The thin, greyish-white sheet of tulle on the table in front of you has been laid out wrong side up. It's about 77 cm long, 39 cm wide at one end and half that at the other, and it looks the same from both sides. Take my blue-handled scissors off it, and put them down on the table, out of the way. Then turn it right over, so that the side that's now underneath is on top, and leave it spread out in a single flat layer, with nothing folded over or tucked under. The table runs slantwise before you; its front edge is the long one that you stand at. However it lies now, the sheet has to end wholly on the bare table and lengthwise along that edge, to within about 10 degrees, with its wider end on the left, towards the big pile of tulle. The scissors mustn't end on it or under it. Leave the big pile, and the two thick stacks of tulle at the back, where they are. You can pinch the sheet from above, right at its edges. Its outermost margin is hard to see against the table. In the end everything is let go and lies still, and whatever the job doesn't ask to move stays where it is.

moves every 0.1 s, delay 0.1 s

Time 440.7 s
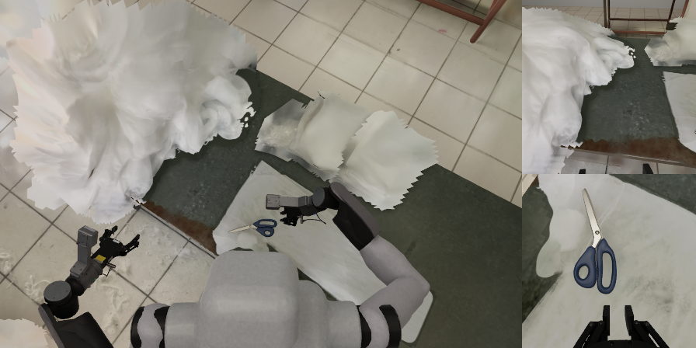C568 R516822340455589503506500600017e596761277 L395783319530557577593501463071e425757204

R482507500500500496500
R476508501500500496500e487500519
R473509501500500495500e485499522
R475509502500500494500
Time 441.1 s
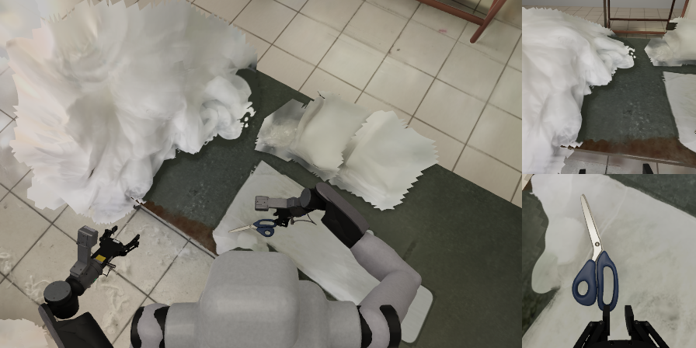C568 R509825340460592502507500600017e592762281 L395783319530557577593501463071e425757204

R481506502500500497500
R487504501500500498500
R496502501
R497500500
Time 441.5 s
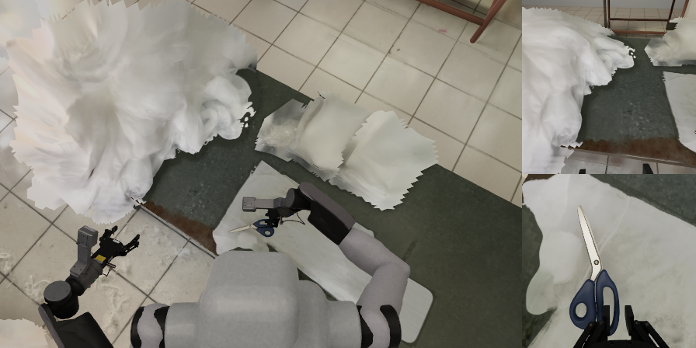C568 R503828340465594502507500600017e587763286 L395783319530557577593501463071e425757204

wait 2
R501502501
R501504501
R500505500
R499503499
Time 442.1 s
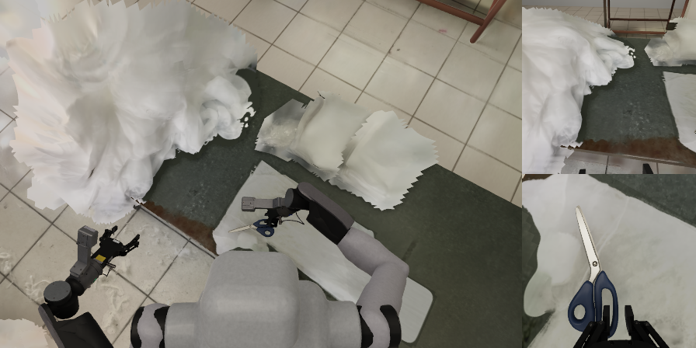C568 R503829341465594503507500600017e586763286 L395783319530557577593501463071e425757204

R500504498
R500505499e503496503
R500506499e503496503
R502503500
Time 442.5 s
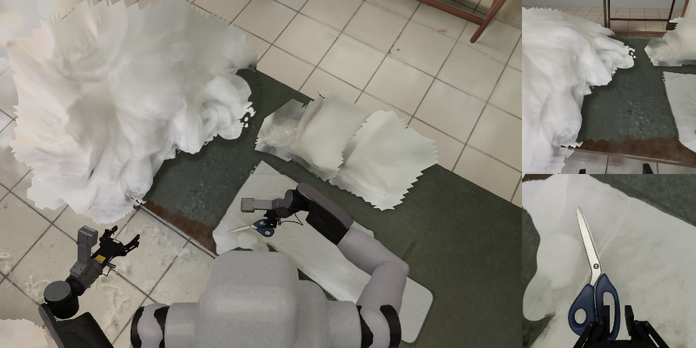C568 R502830340465594502507500600017e586763286 L395783319530557577593501463071e425757204

R502503501
R501504500
R500505499
R500504499
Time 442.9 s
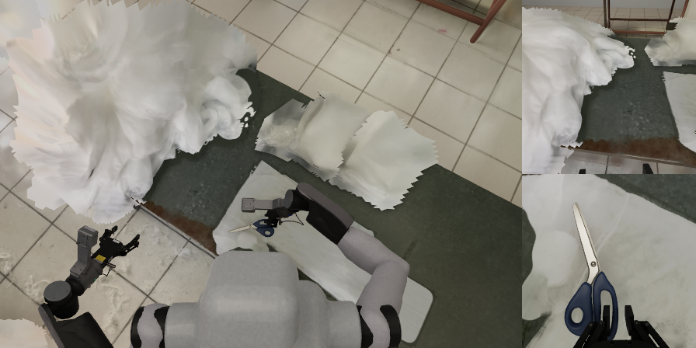C568 R503831341465594503507499600017e586762287 L395783319530557577593501463071e425757204

R499504498
R500505498
R499506498
R500505498
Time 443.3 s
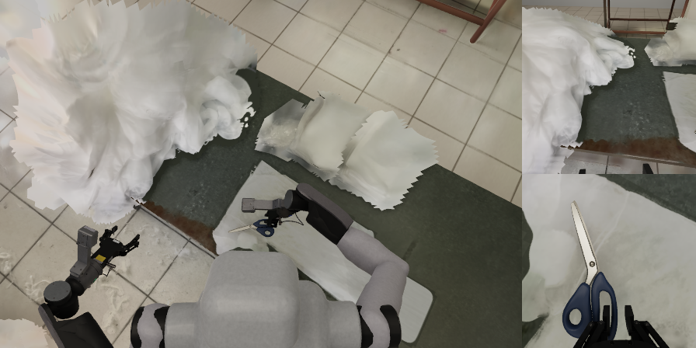C568 R503832341465594503507499600017e586763286 L395783319530557577593501463071e425757204

R499504498
R500505498
R500506497
R500504497
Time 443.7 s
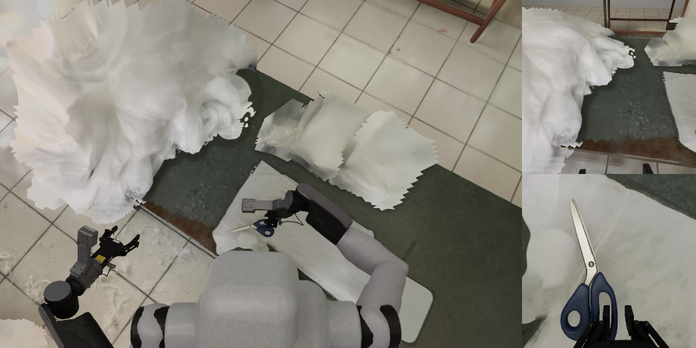C568 R503834341465594503507499600017e586763286 L395783319530557577593501463071e425757204

R500500500
hold
hold
hold
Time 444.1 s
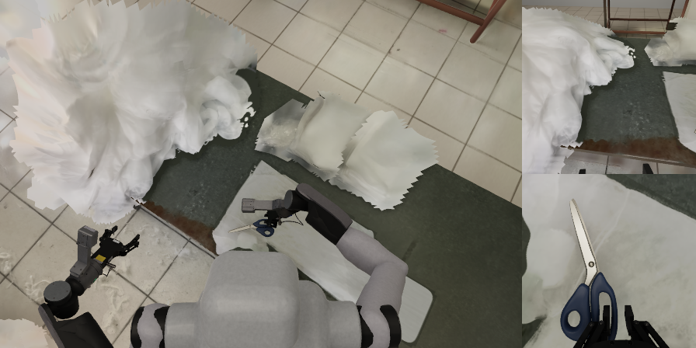C568 R503834341465594503507499600017e585763286 L395783319530557577593501463071e425757204

R500501499501500500483
R500501499501500500483
R500501499500500500492
R501501499500500500493
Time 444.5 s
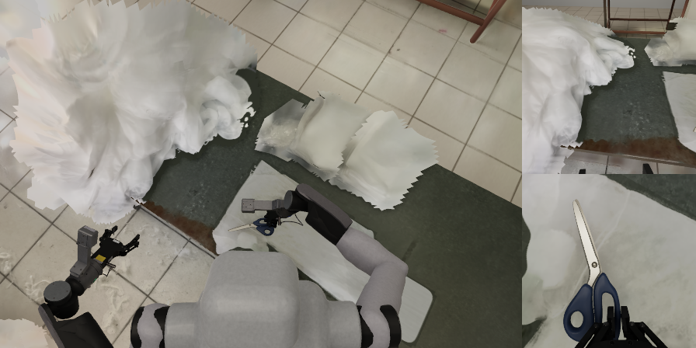C568 R502834341465594504507499600007e586763286 L395783319530557577593501463071e425757204

R500500500500500500493
R500500500500500500493
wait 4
R501493500500500501493
R501486500500500503493
R510473498500501505493
R520464495501503507493
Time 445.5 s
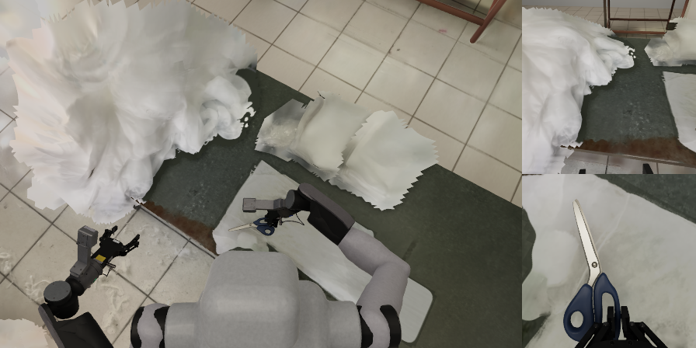C568 R503830341462593503507499600007e589762284 L395783319530557577593501463071e425757204

R542474488503509505493
R559488480505514503493
R567499473504515501493
R566501471503515501493
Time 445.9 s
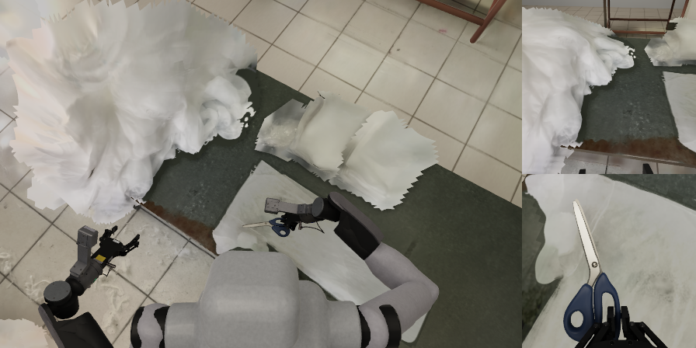C568 R520821337457589514521495598007e604757269 L395783319530557577593501463071e425757204

R566501472503515501493
R567502470504514501493
R567503469503514501493
R567505467502514500493e514452442
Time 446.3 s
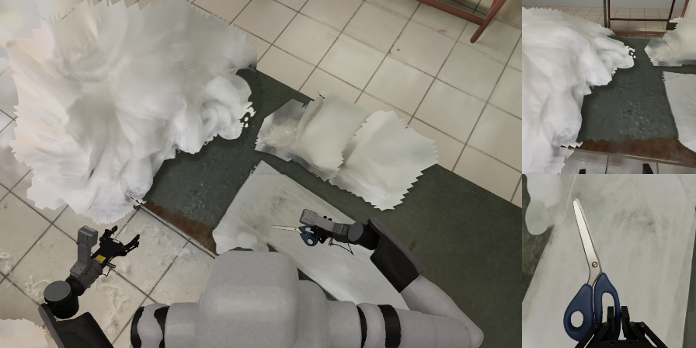C568 R546819329458586530542489590007e617744244 L395783319530557577593501463071e425757204

R567505468502514500493e501460440
R568504467503516501493
R570504466502517501493
R570504466502517501493
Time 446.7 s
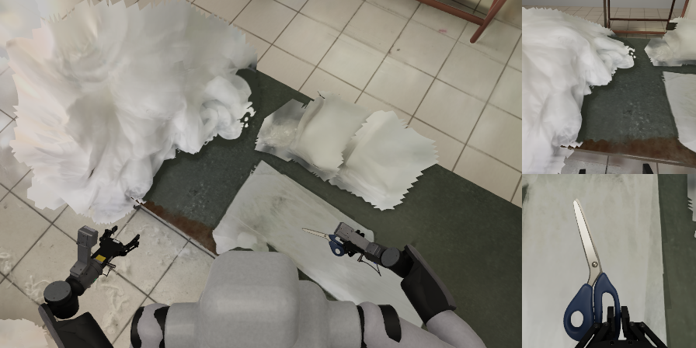C568 R572819319464582543559484579007e618729222 L395783319530557577593501463071e425757204

R569502472503516502493
R570502474504516502493
R561501483503522502493e467511468
R550502490501528502493e465520473
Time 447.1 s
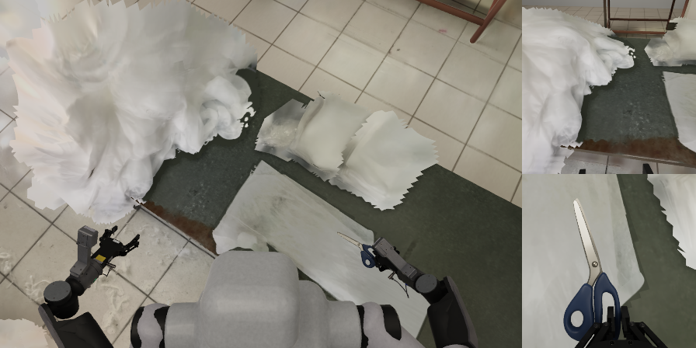C568 R598820309473579554576483563007e608726205 L395783319530557577593501463071e425757204

R540499501502531503493
R538498505502531503493
R536498505501531504493
R536497506502531504493
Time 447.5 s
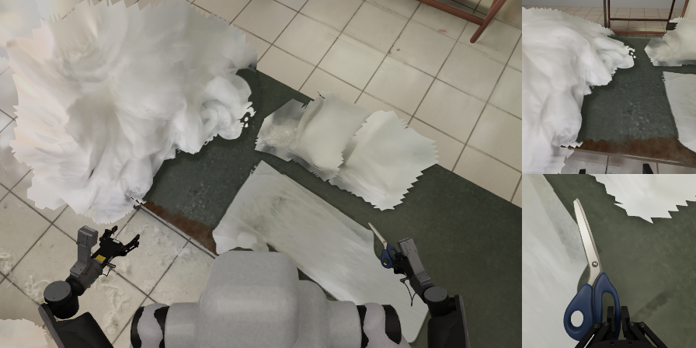C568 R616821307495579561596486525007e597733198 L395783319530557577593501463071e425757204

R536497507502530503493
R536497507502530504493
R536496508503530504493
R536497508503531503493e471546521
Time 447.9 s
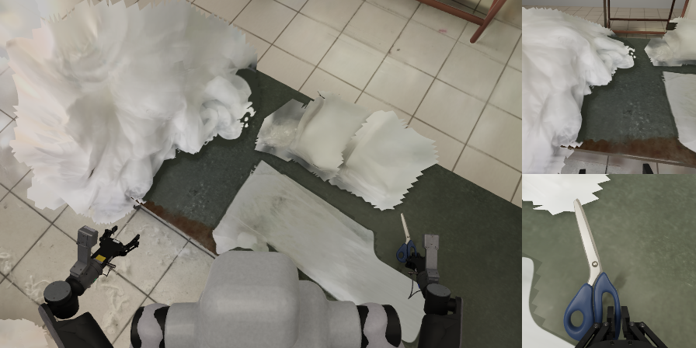C568 R631821308518579558598491482007e588745199 L395783319530557577593501463071e425757204

R536498507503531503493e470549530
R535497509503531504493
R536497509503531504493
R535497511504531504493
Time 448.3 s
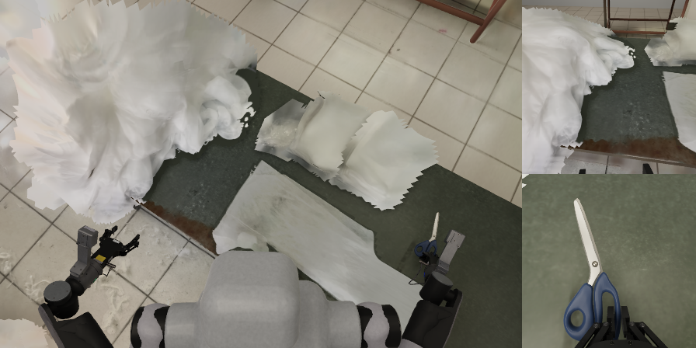C568 R647821307539580545580493441007e577763211 L395783319530557577593501463071e425757204

R533498512504531504493
R531499514504531504493
R531501526503528507493e500518585
R533504537502526509493e515505593
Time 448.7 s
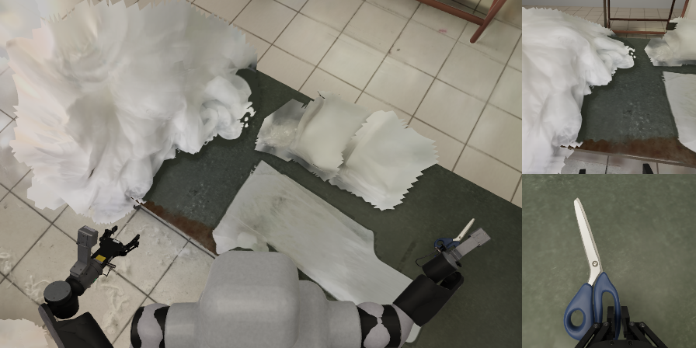C568 R661822309552582524547496412007e570776238 L395783319530557577593501463071e425757204

R533504551501522510493
R527506560501519512493
R521507556501515511493
R518507547501514510493
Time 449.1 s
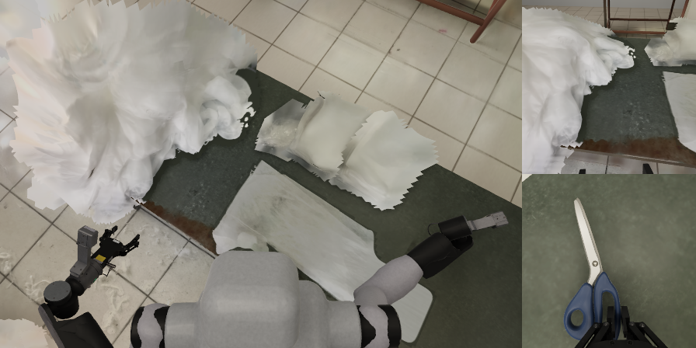C568 R673827325544589507519499402007e579772272 L395783319530557577593501463071e425757204

R512513530500508508493
R506515520501502505493
R503514507e515491501
R500510503500500502493
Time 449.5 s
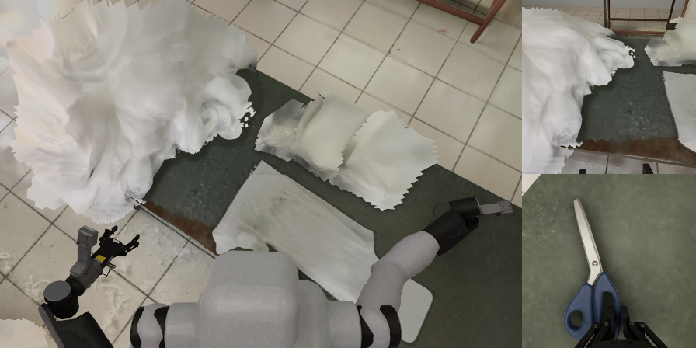C568 R677833336536593504509500400007e589762285 L395783319530557577593501463071e425757204

R501504500
hold
R501499502500500500514
R501499502500500500508
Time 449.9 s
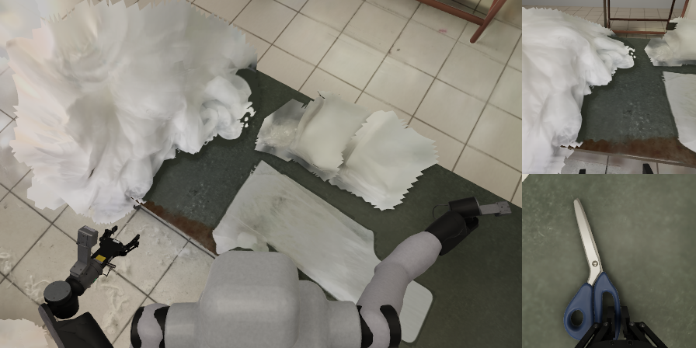C568 R677835335535594503509500400008e591761285 L395783319530557577593501463071e425757204

R500499502501500500506
hold
hold
R499501499
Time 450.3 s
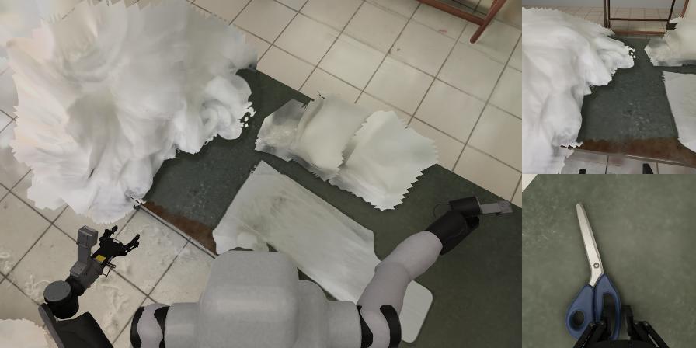C568 R677834336536593504509500400016e591760285 L395783319530557577593501463071e425757204

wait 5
R500493500
R500486500500500499500
R500469497
R498456494500500498500
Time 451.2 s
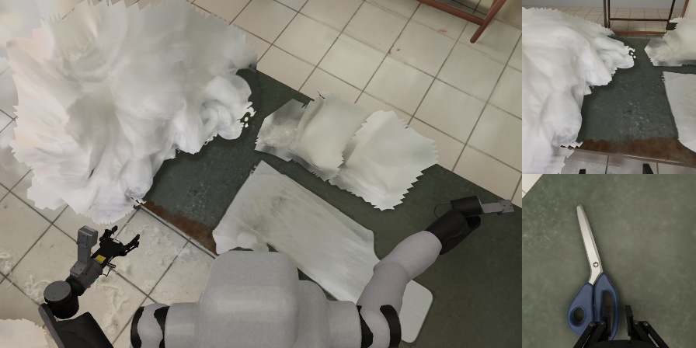C568 R677830335535593503510500400016e589761286 L395783319530557577593501463071e425757204

R498465483504513497500
R493481475507525499500
R487495466508530501500
R487497464509530500500
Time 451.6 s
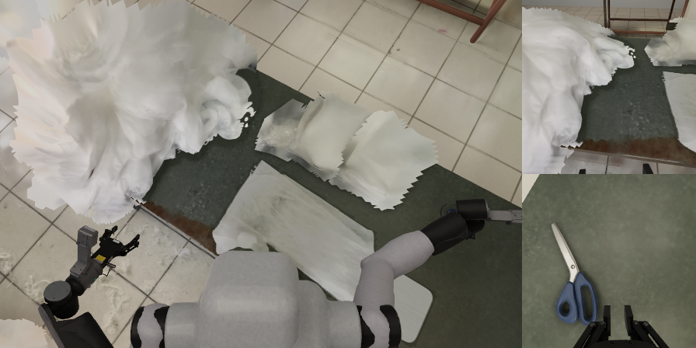C568 R675819326538593498487504401016e580764288 L395783319530557577593501463071e425757204

R487499460509530500500
R487499459509530500500e472494521
R488499459508530500500e476488526
R485500464510531501500
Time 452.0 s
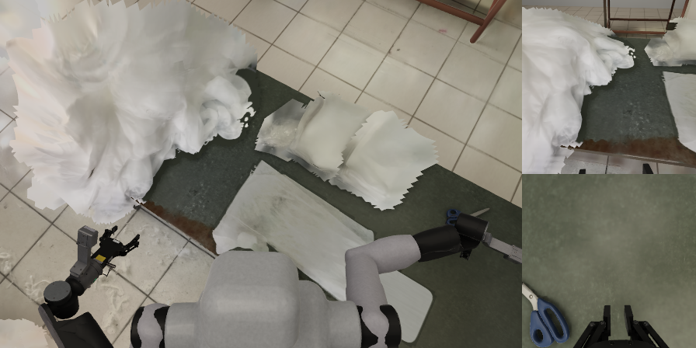C568 R671818308537593492447514416016e570765293 L395783319530557577593501463071e425757204

R483500463509531501500
R481500462508531500500e485484521
R476502466507530500500e481479525
R470503471508531500500
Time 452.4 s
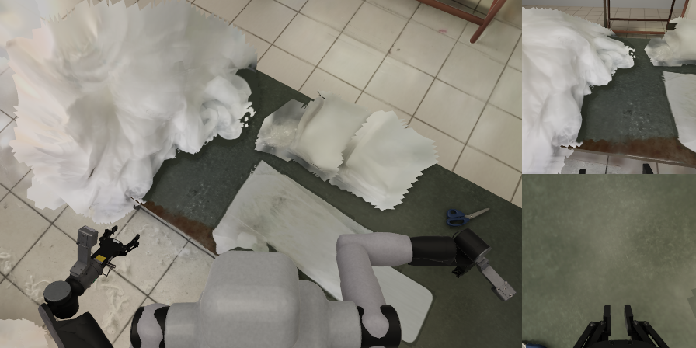C568 R664819291532594487417522449016e563760300 L395783319530557577593501463071e425757204

R469503472507531499500
R469503470506530499500e487476521
R468504470507530500500e492470524
R467504472508531500500
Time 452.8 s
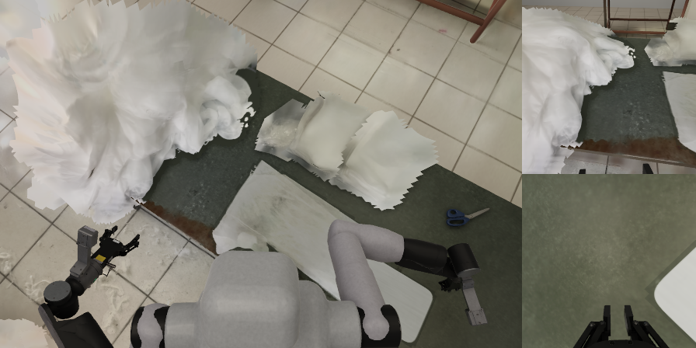C568 R653820277527594482404526491016e557753307 L395783319530557577593501463071e425757204

R469504471507531499500
R469503469507531499500e507471518
R474502474506526500500e514467519
R478502482505522500500
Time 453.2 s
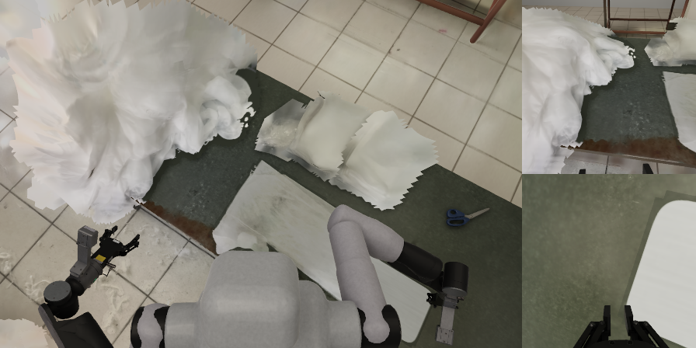C568 R641822265521596481410526534016e557744313 L395783319530557577593501463071e425757204

R486501489503514500500
R491501492502509500500e514479509
R497500497501504500500e513481508
R498500503
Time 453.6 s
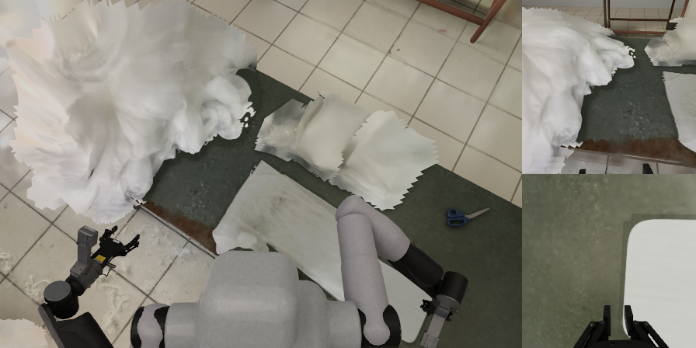C568 R635822259517596480418525551016e561737317 L395783319530557577593501463071e425757204

R500500502
hold
hold
R498504501501500501506
R497509500502501502506
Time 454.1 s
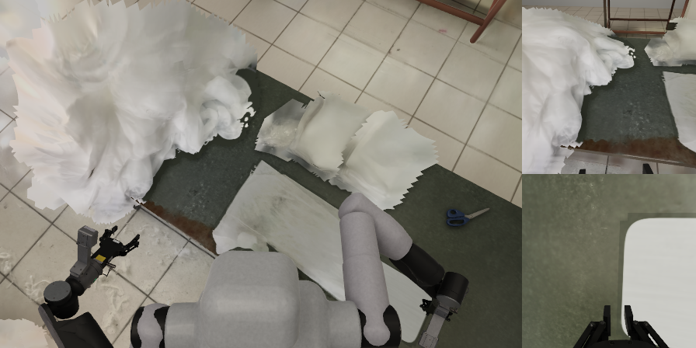C568 R635823259517597481418525551016e563735318 L395783319530557577593501463071e425757204

R495518499503501503500e515497499
R494523498503501504500e519498498
R494518500503501504500
R497511501502500502500
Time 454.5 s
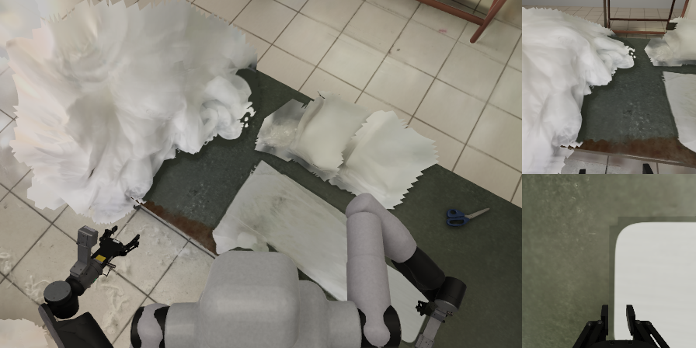C568 R633829259512598484417519553021e567734317 L395783319530557577593501463071e425757204

R499505499
R500502499
hold
hold
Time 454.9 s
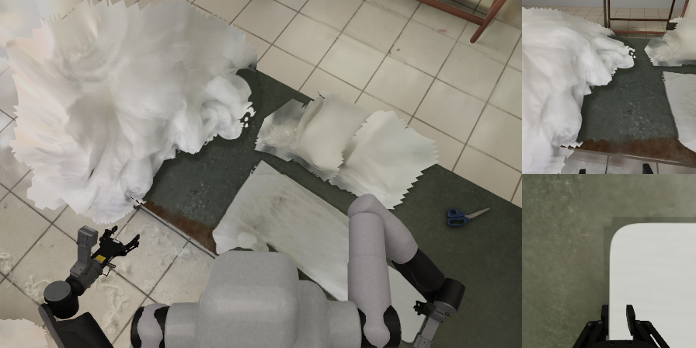C568 R632831259511598485417517553021e568735317 L395783319530557577593501463071e425757204

hold
R501502500
R500504500
R500505500
R499504499
R500503499
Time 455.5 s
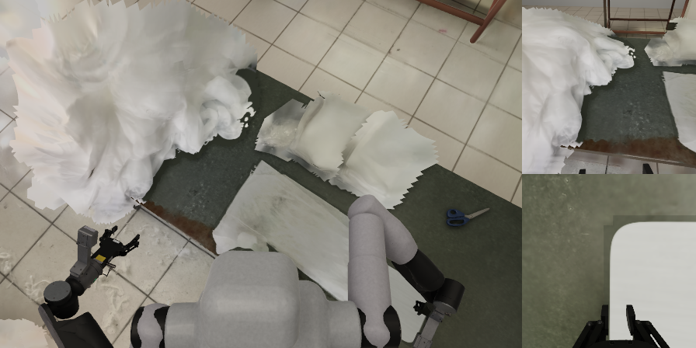C568 R633833259511598486417517553021e569736317 L395783319530557577593501463071e425757204

R500504499
R500505500
R500500500
R500500500
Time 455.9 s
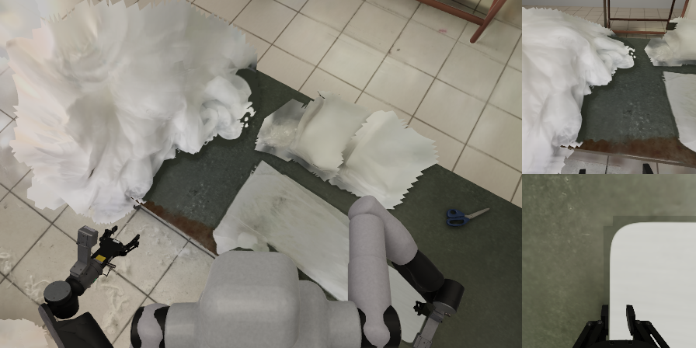C568 R633833259512598485417518553021e569736316 L395783319530557577593501463071e425757204

hold
hold
R499501500500500500479
R499501500500500500479
R499500500500500500489
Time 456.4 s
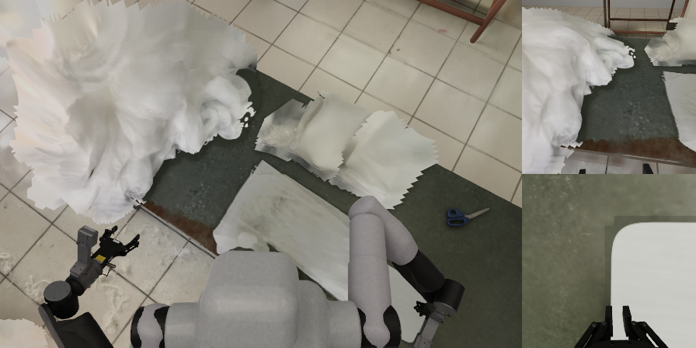C568 R633833259512598485417518553010e569736316 L395783319530557577593501463071e425757204

R500500500500500500492
R500500500500500500492
R500500500500500500492
hold
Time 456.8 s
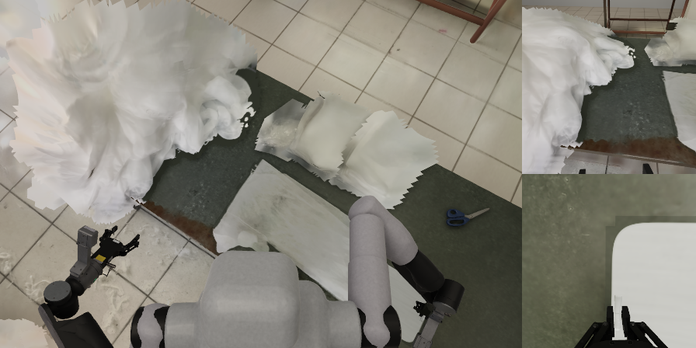C568 R633833259512598485417518553009e569736316 L395783319530557577593501463071e425757204

hold
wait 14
R503493499498500498492
R506487497497500496492
R513471495494499490492
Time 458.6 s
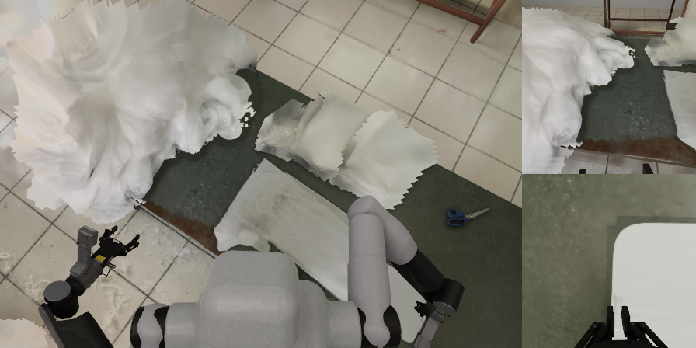C568 R634832259513598484417520553009e567736317 L395783319530557577593501463071e425757204

R518459492491499486492
R523446492489499482492
R526440490488499480492e473475510
R527437490487499479492e476474509
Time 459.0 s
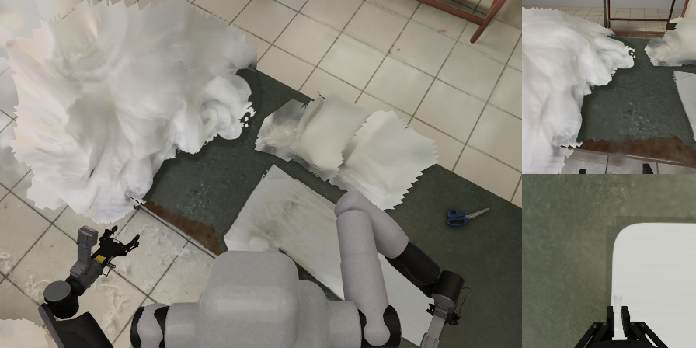C568 R642814254534589471424545547009e558732319 L395783319530557577593501463071e425757204

R526438492488499479492
R527438494488498479492
R528438492487499479492e484487502
R529438493489498481492e495484503
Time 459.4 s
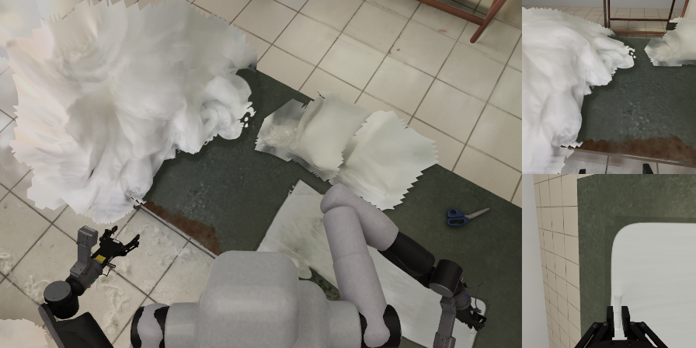C568 R654789250559567456442574534009e549726321 L395783319530557577593501463071e425757204

R529440496493496484492
R531438496493495485492
R532438495492496484492
R533438494492496484492e514498501
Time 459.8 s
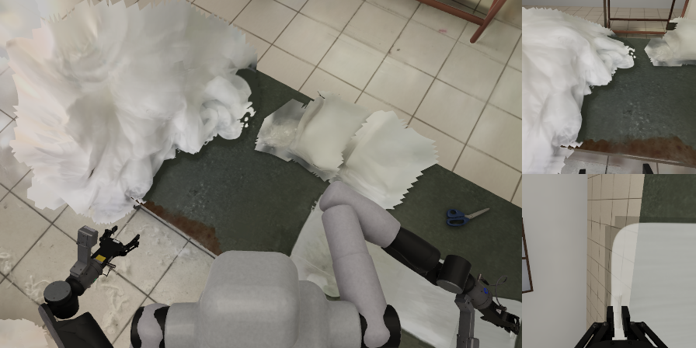C568 R666764248575546453460589522009e549724321 L395783319530557577593501463071e425757204

R533438495492496484492e518498501
R534439500492496483492
R535440505491495482492
R536442512493490484492
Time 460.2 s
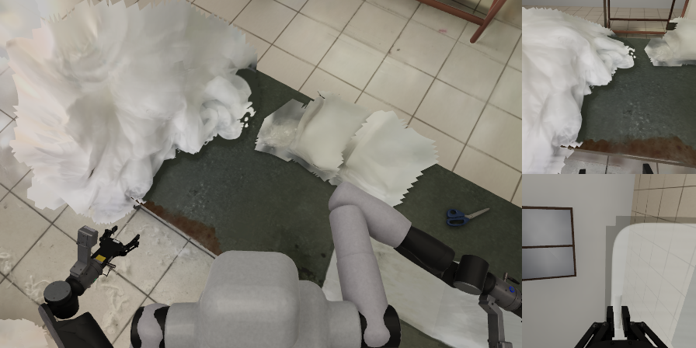C568 R680739248586521454481598509009e555725321 L395783319530557577593501463071e425757204

R537444517496486486492
R533449520497485487492
R530455523496486488492
R525465521497488490492
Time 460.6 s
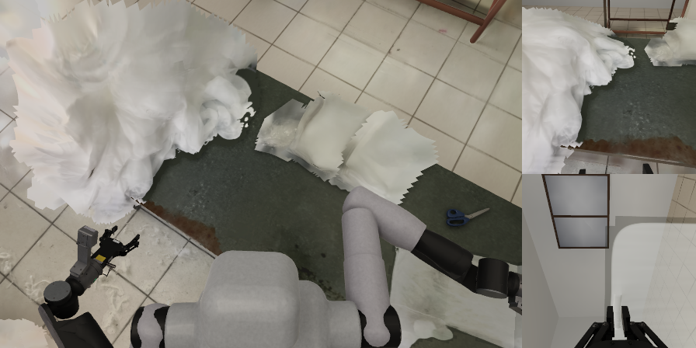C568 R694718256596501472500600501009e564729320 L395783319530557577593501463071e425757204

R521472518498490492492
R513481510499494495492
R508487506499497496492
R504494503
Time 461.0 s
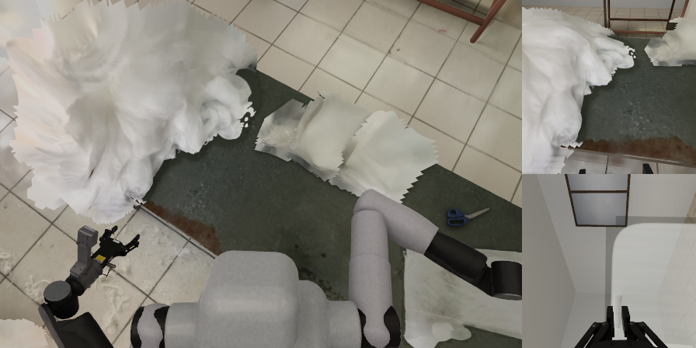C568 R701709263598491484509600499009e570730318 L395783319530557577593501463071e425757204

R502498502
hold
hold
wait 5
Re501514495
